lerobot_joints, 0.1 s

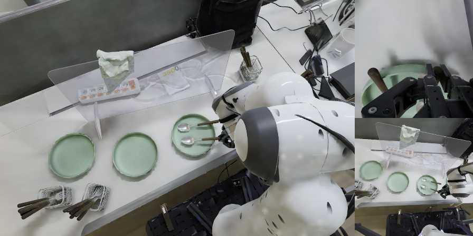R joints -21 13 -4 -156 64 158 -152, 321 -144 59, 14 27 -95, -90 43 -1, 15. Camera 138 173 1039, 34 -17 -92, -45 -89 0
{"j1.pos": -21.5, "j2.pos": 13.0, "j3.pos": -3.9, "j4.pos": -155.8, "j5.pos": 63.6, "j6.pos": 157.7, "j7.pos": -151.8, "grip.pos": 17}

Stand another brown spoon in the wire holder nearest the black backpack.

{"j1.pos": -20.1, "j2.pos": 4.5, "j3.pos": -7.5, "j4.pos": -159.2, "j5.pos": 49.3, "j6.pos": 155.6, "j7.pos": -138.7, "grip.pos": 0}
